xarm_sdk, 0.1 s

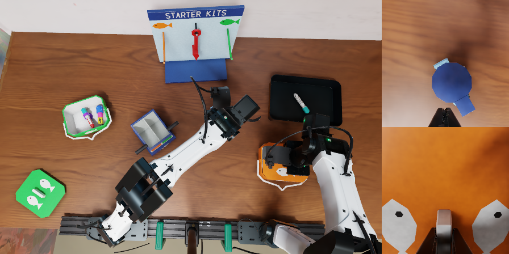R 234 -306 93, -2 0 -100, 100 -6 -2, 9. L 393 -74 104, 50 6 -87, 10 -99 -1, 0. Camera 145 6 874, 25 1 -97, 3 -100 0
right.set_servo_cartesian([233.9, -306.3, 92.9, -179.1, -0.2, 86.6])
right.set_gripper_position(79)
left.set_servo_cartesian([392.7, -74.4, 103.9, -179.6, -30.1, 5.8])
left.set_gripper_position(0)

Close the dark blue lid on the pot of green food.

right.set_servo_cartesian([233.8, -306.2, 88.9, -179.3, -0.1, 86.9])
right.set_gripper_position(0)
